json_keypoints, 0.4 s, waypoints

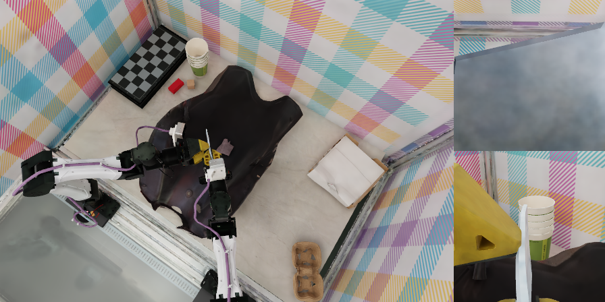R 330 -18 298, 71 71 0, 71 -71 0, 7. L 333 0 299, 73 -69 -1, 1 0 100, 55. Camera 110 -223 1293, 24 16 -96, 55 -83 0
{"right": {"points": [245.4, -102.7, 297.4, 321.0, -8.6, 297.6, 339.9, -27.5, 297.5]}, "left": {"points": [245.8, 82.9, 299.5, 333.2, 0.4, 336.2, 332.5, 0.2, 261.6]}}

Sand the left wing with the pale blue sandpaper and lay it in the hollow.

{"right": {"points": [245.7, -103.0, 297.4, 323.4, -11.0, 297.5, 337.6, -25.1, 297.5]}, "left": {"points": [245.8, 82.9, 299.5, 333.0, 0.3, 320.8, 332.6, 0.2, 277.0]}}
